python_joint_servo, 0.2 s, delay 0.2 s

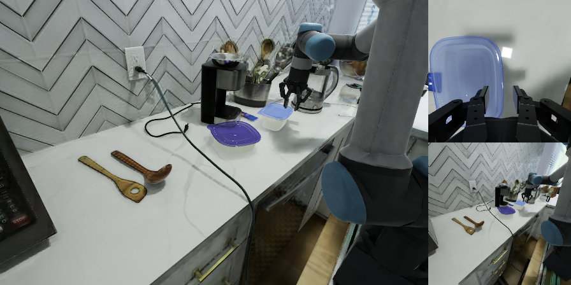R joints -227 -72 105 -122 -90 32, 480 -315 112, 0 0 -100, -98 -20 0, 34. Camera 86 547 477, 58 -61 -54, -70 -71 5
arm.servo_j([-3.959, -1.263, 1.831, -2.133, -1.571, 0.556])
arm.gripper.move(0.034)

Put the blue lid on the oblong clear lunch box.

arm.servo_j([-3.959, -1.307, 1.780, -2.039, -1.571, 0.557])
arm.gripper.move(0.045)
